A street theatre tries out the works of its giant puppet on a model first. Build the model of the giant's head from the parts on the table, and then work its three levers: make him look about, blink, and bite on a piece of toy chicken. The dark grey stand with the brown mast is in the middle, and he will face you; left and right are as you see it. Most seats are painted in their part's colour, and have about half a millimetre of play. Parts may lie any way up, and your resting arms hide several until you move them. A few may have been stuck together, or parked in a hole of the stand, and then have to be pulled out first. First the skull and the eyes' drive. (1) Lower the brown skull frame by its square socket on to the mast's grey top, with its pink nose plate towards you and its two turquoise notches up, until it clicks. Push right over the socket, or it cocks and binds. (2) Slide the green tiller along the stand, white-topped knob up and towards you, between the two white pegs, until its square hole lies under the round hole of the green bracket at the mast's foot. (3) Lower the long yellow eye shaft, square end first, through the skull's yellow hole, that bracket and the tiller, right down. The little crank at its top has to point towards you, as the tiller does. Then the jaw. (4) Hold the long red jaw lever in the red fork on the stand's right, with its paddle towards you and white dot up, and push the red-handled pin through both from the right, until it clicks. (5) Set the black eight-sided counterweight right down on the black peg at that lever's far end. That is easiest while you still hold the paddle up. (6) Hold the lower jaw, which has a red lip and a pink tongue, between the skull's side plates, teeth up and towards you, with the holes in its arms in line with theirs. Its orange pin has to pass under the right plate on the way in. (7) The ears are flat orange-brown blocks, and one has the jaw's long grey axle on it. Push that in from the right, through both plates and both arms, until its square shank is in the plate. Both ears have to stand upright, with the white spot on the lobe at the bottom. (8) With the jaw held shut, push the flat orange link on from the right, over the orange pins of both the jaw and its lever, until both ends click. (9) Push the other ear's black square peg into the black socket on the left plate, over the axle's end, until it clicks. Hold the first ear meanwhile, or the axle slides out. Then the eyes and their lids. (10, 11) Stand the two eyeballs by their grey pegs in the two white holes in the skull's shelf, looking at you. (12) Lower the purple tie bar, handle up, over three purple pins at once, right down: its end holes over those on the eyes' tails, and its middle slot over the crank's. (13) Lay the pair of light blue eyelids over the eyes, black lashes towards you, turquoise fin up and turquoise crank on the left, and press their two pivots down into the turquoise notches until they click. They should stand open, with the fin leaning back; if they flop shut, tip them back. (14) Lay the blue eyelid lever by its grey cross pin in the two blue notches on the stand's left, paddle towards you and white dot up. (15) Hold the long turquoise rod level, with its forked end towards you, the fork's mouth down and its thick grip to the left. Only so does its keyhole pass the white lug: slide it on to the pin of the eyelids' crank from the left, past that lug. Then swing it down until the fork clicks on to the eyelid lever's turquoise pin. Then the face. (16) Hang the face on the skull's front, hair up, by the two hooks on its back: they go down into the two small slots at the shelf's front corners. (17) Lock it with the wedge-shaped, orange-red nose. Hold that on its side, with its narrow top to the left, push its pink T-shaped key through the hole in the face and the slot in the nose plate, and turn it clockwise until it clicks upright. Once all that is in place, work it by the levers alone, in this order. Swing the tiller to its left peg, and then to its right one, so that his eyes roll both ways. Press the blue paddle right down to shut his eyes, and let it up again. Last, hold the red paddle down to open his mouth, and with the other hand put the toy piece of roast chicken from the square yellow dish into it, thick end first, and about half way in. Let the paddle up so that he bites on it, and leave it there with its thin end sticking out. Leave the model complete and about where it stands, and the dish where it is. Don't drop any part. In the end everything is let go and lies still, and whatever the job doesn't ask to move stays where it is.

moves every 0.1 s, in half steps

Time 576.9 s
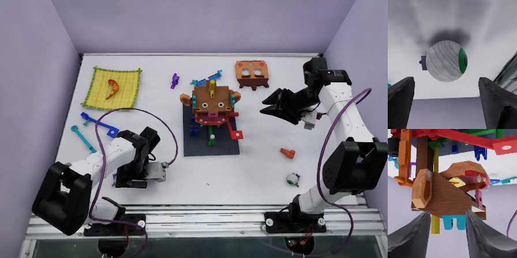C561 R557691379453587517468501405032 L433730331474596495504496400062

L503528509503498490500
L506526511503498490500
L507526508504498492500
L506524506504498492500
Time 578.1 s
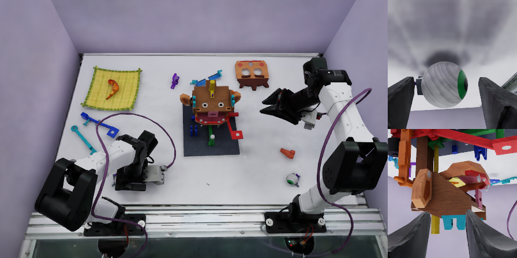C561 R557691379453587517468501405032 L431736330475597494504495400062

L506506506504498494500
L506504504
L505502502
hold
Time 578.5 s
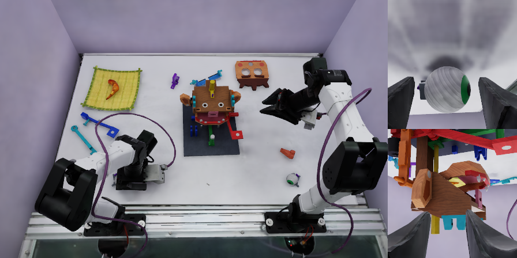C561 R557691379453587517468501405032 L432737331477597495505496400062

hold
hold
hold
L500498500500500500460
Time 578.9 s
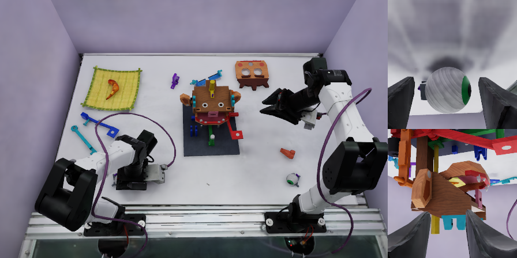C561 R557691379453587517468501405032 L432737331477597495505496400057

L500498500500500500460
L500498500500498500460
L500498500500500500460
L500498500500500500460
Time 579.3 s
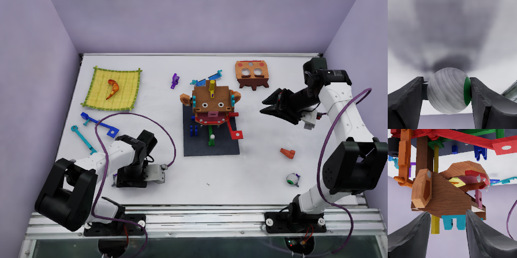C561 R557691379453587517468501405032 L432737331477597495505496400044

L500498500500500500460
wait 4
L495476493496498501490
L493452487
L508434504499498498490
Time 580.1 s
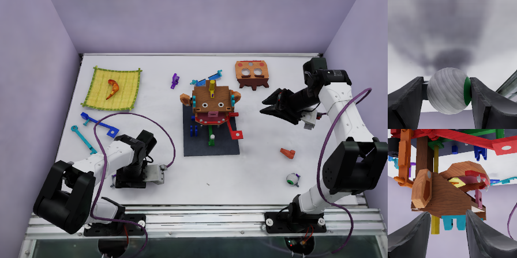C561 R557691379453587517468501405032 L432734330477597494505495400044

L524424525504496494490
L553418560509498490490
L573414580510496488490
L594410591514498485490
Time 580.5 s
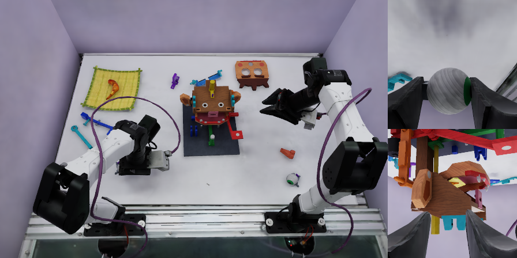C561 R557691379453587517468501405032 L439721340482598501505502400044

L604408594515496482490
L607406585516496479490
L611404579513494478490
L615402571513496476490
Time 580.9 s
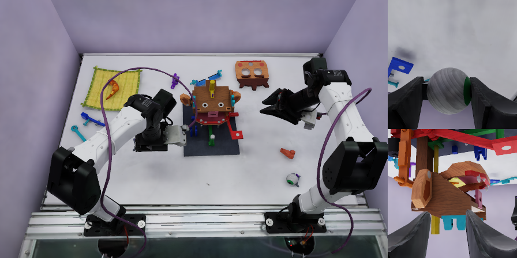C561 R557691379453587517468501405032 L456706355493599511505512401044

L619402566512496474490
L624402555513496470490
L628402548512496468490
L634400537511498466490
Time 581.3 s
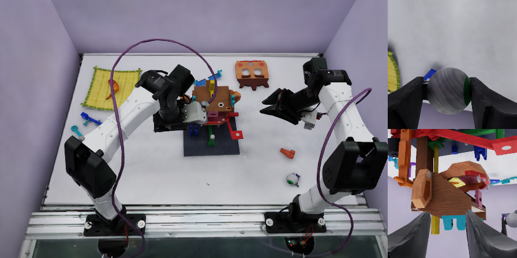C561 R557691379453587517468501405032 L472692364505598519506518402044

L640400528511498464490
L670392528515508448490
L696382532521514435490
L685406548522522426490
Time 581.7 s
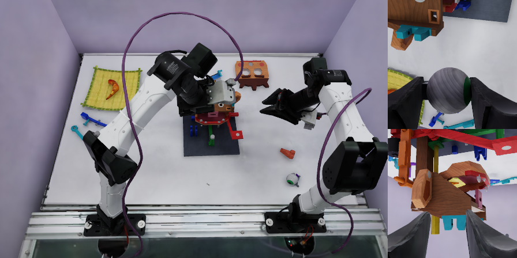C561 R557691379453587517468501405032 L495675370527592528506527404044

L666432566521526422490
L600494570512522438490
L555530582511520449490
L521540577514518457490
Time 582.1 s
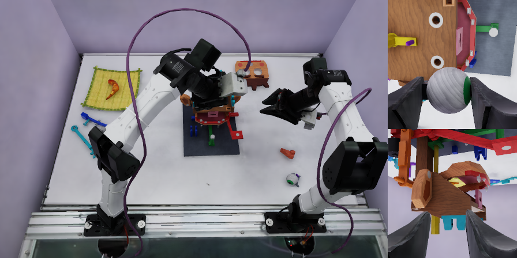C561 R557691379453587517468501405032 L510679377552582523505524403044

L510516571522518456490
L513488555529516456490
L513480542528516460490
L518470532525512470490
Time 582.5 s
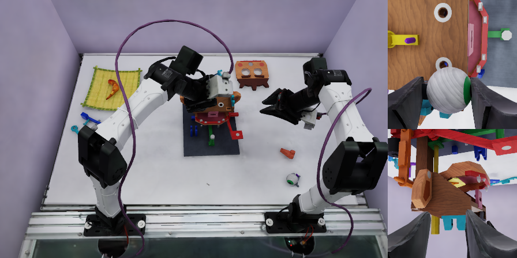C561 R557691379453587517468501405032 L507686381562575523504526403044

L522470531522510477490
L523472528519508482490
L521474522516506486490
L516476520512504487490
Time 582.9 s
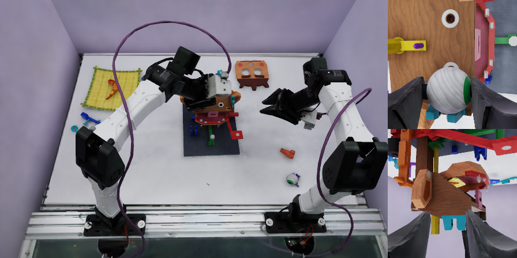C561 R557691379453587517468501405032 L508685383565572524503529404044

L513476519512504487490
L512478517511504490490
L508482512510502492490
L505484507506500494490
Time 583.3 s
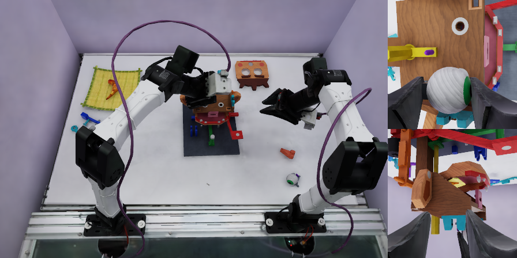C561 R557691379453587517468501405032 L509684385568569525503532405044

L503488501
L500492500
hold
hold
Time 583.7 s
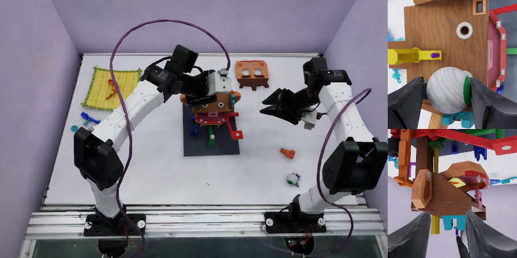C561 R557691379453587517468501405032 L510682385570566527503535406044

L497504499
L497504499
L497504499
L497504499
L497504499
L497504499
L497504499
L497504499
L497504499
L499504498
L499504498
L499504498
L500506500497504499490
L501508502498508494490
L501508502498508494490
L503506501498508494490
L509498501502508495490
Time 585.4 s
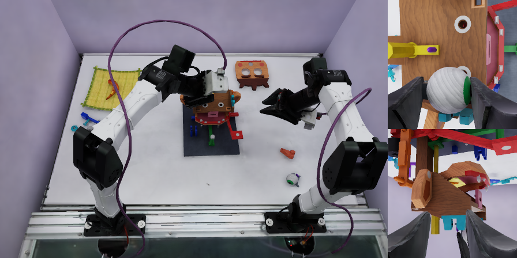C561 R557691379453587517468501405032 L508683386570566525504532405044

L511494500503508497490
L511496502505508496490
L510496503505506496490
L510496503504506499490
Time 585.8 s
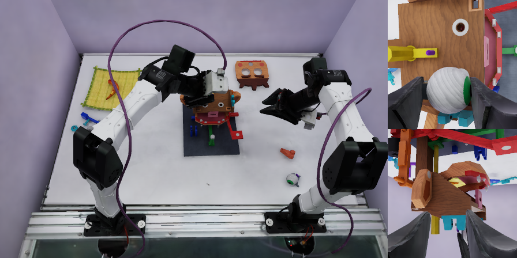C561 R557691379453587517468501405032 L509683385572566523502532405044

L506498504
L506498504
L504498505
L504498505
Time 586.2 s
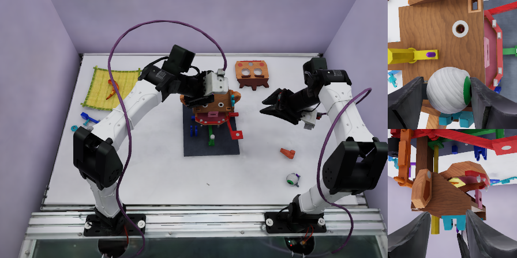C561 R557691379453587517468501405032 L509683385572565523501533406044

L504498505
L504498505
L503498503
L503494503
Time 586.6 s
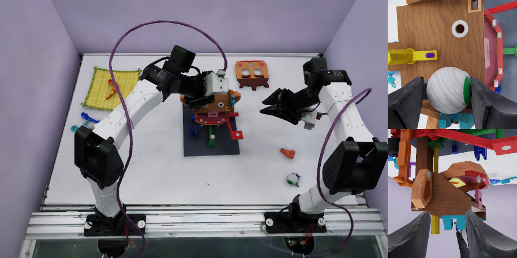C561 R557691379453587517468501405032 L510684385572566522500532405044

L503492501
L501492502
hold
hold
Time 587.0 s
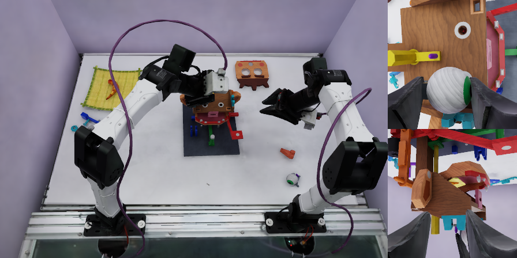C561 R557691379453587517468501405032 L510683386572565523500533406044

hold
L500502500502500499490
L501504502
L501508502
L499512498
L499514496
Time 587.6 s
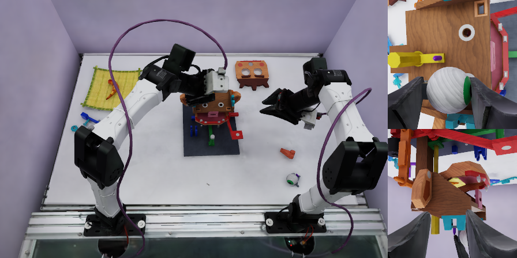C561 R557691379453587517468501405032 L510682387573564524501535406044

L498516494
L495518493
L495520491
L495518491
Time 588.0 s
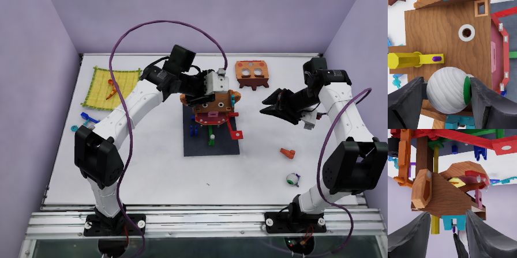C561 R557691379453587517468501405032 L510684386573564524501534406044

L495510493
L497498497
L497492499
L497492499
L497492499
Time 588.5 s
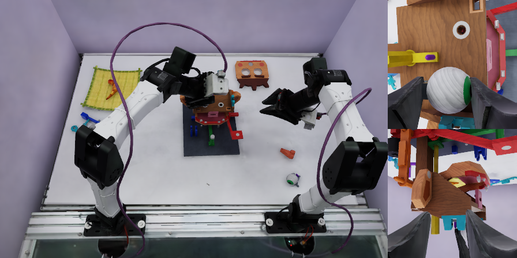C561 R557691379453587517468501405032 L510685386572565523500533406044

L497492499
L499494498
hold
hold
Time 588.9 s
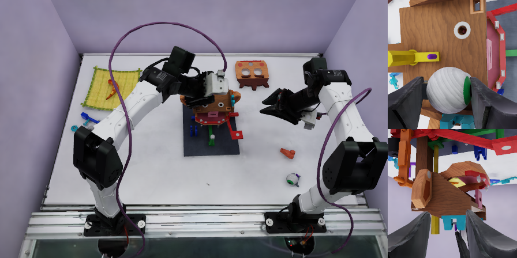C561 R557691379453587517468501405032 L510684386573564524501534406044

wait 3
L501502502500502500490
L501502502502502499490
L501506502
L503508501
L503510501
L503508501
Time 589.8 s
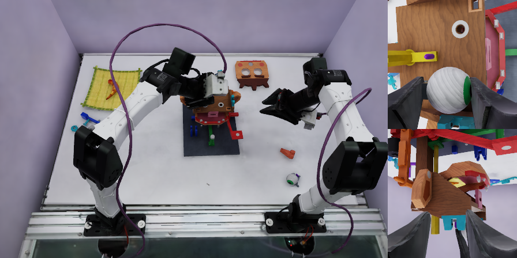C561 R557691379453587517468501405032 L510685386573565523500534406044

L503508501
L503508501
L502508499
L500510500
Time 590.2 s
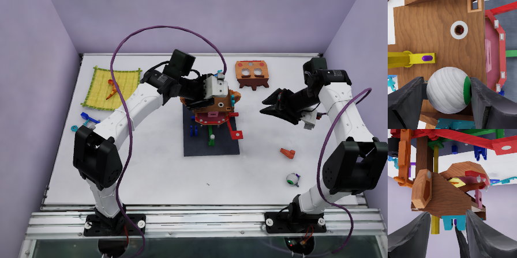C561 R557691379453587517468501405032 L510687386573564523500534406044

L500510500
L500508500
L500508500
L499508498
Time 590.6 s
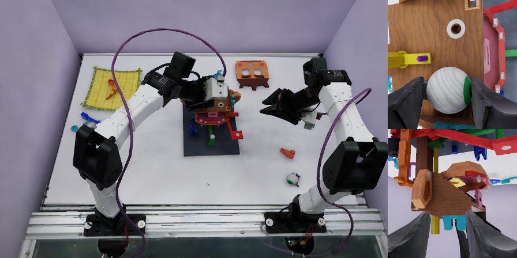C561 R557691379453587517468501405032 L510689386573564523500534406044

L499504498
hold
hold
hold
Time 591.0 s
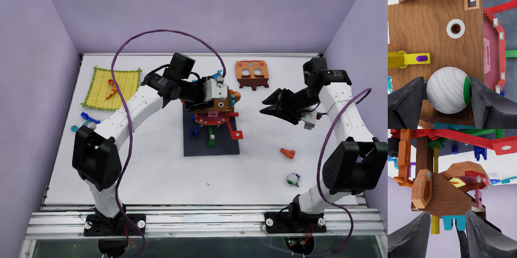C561 R557691379453587517468501405032 L510689386573564524500535406044

L499502498498500501514
L499502498498500501511
L499502498498500501511
hold
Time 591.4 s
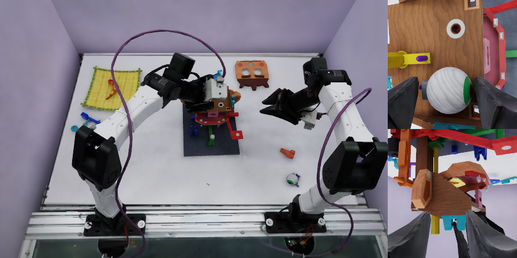C561 R557691379453587517468501405032 L510689386573564524500535406054

hold
hold
hold
hold
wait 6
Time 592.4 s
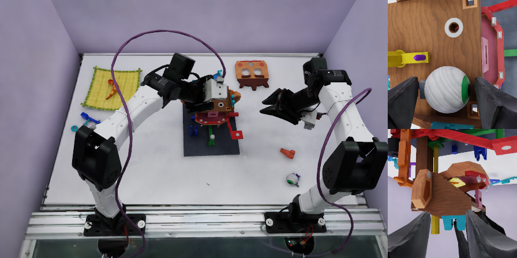C561 R557691379453587517468501405032 L510690385573564523500534406054

hold
R505510483509478488528 L497494499
R509520465518456479528 L494490496
R516534439525430468521 L494486496
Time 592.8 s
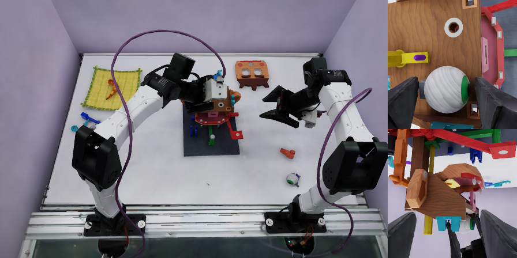C561 R557692378454587516478506403059 L510690385573564523500534406054

R522546418528414460500 L494484494
R528550401529402456500 L491480493
R534546392531394455500 L491476493
R542542393529390456500 L491472493
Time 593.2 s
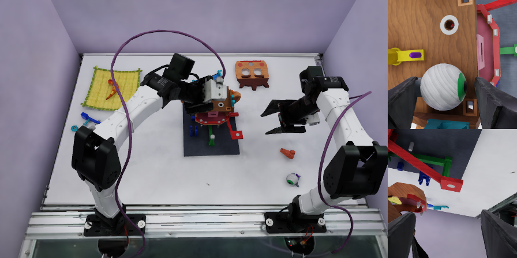C561 R560699366463593509522518404060 L509690384572565522500533406054

R549544393525388457500 L490468491502500499500
R556542397519386459500 L486464486498498501500
R562542399517384460500 L481458481496498501500
R568538405514384461500 L473436478490486497500
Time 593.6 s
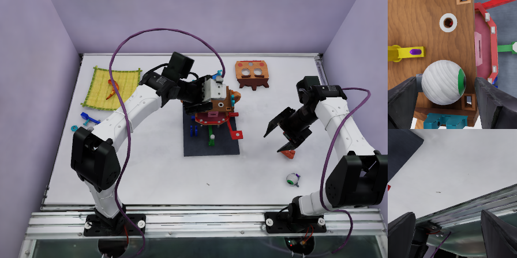C561 R565705352475597502568519429060 L508688383572566522500532405054

R571536409511382464500 L468418477485474495500
R575534418507382466500 L476414475470450487500
R575534426503382467500 L487420475458428483500
R571532436499382468500 L496432478449412476500
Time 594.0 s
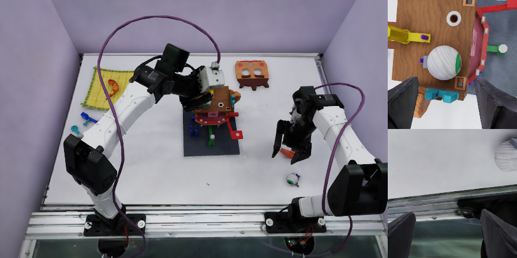C561 R573710340488599495596511475060 L505677380570565528520520404054

R568532446498384471500 L503442480443404472500
R562532459494384472500 L508444480443402465500
R559532468494384472500 L505436485447398458500
R550534484493384475500 L497440492450398450500
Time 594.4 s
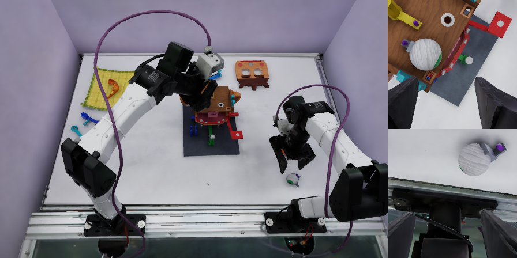C561 R579715333502599488596502528060 L506673376564566538559490420054

R544536497493386475500 L490444497453398445500
R534538507492390477500 L478466504456398442500
R525540510490394478500 L469496507455400440500
R519538512488402479500 L459522515454400438500
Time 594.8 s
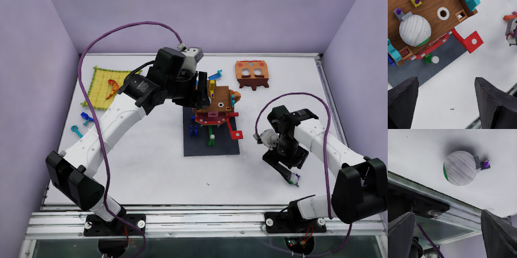C561 R581721331515598486569499572060 L503670372560563549580458457054

R515536514488412479500 L450528520457400435500
R515528514492432484500 L442526529462398431500
R513520512495448485500 L441522530468398429500
R515512512498468488500 L441522530473398425500
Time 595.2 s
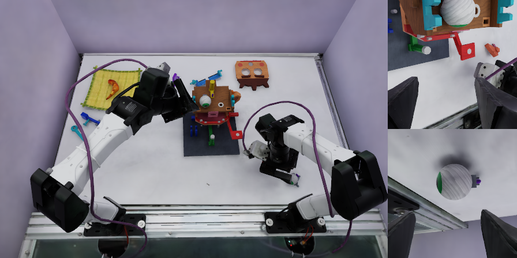C561 R581725332524596487542502591060 L494679369551562559574433506054

R514506510500480489500 L438526529474400422500
R515504507501488491500 L430538525477404425500
R514502503503492490500 L425544521481408428500
R513502502501494491500 L426546518485416433500
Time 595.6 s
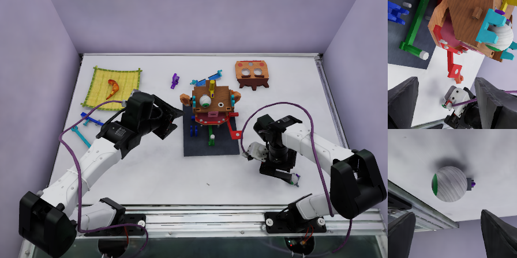C561 R581725333525596488538502593060 L483690367542559569541420544054

R513502502502494493500 L430542517488422438500
R511502502502496493500 L444530520495436451500
R509500501 L454518521499450462500
R505500502 L471502525504466475500
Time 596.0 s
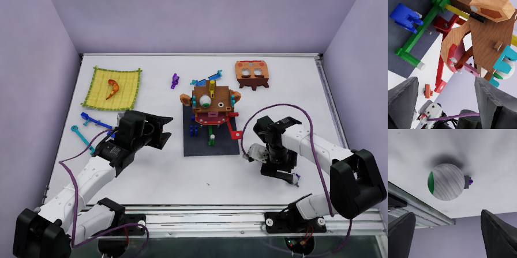C561 R583725333529595489536500593060 L476697366535557574510419558054

L480494526505476485500
L485490524506482494500
L487494522507486495500
L488496519506488498500
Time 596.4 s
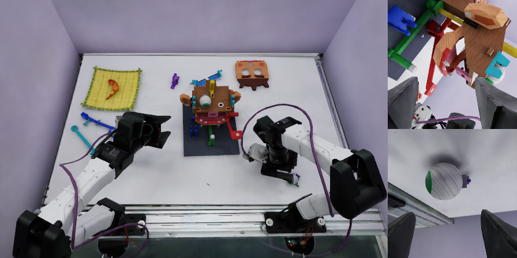C561 R583725333529595489536499593060 L476696367534555576504418558054

L490496519506490500500
L488498515504490501500
L491502512503494501500
L494506506
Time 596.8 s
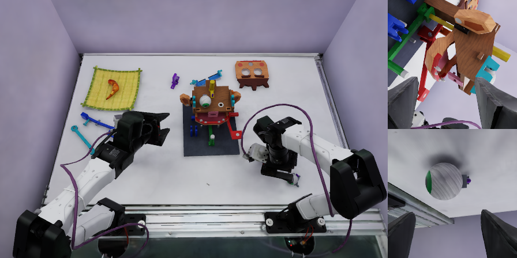C561 R583725333529595489536499593060 L474695369531553579501417555054

L497508503
L500506500
hold
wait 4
R503516501504498505500
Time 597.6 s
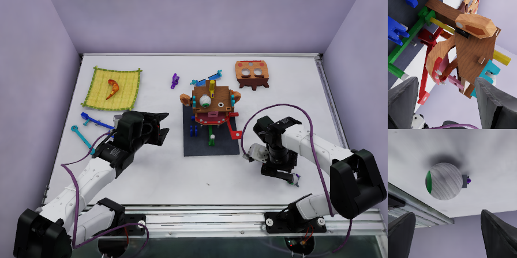C561 R583725333529595489536499593060 L474696369530553579501417556054

R505532502507496508500
R505530502507496508500
R503528508509496507500
R502526512508498506500
